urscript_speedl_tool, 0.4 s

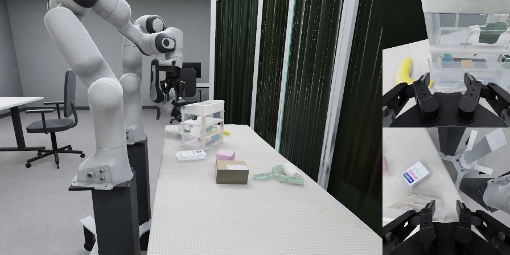R -98 168 1208, -6 100 -6, -91 -3 41, 42. L 15 353 1417, 75 42 -51, -56 -1 -83, 66. Camera 440, 0 26 97, 100 0 0

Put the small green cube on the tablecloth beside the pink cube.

speedl(in_tool([-0.075, 0.093, 0.046, -0.04, 0.04, 0.17]), a=5) # right
rq_move(128) # right
speedl(in_tool([-0.040, 0.000, -0.089, 0.00, 0.00, 0.00]), a=5) # left
rq_move(102) # left
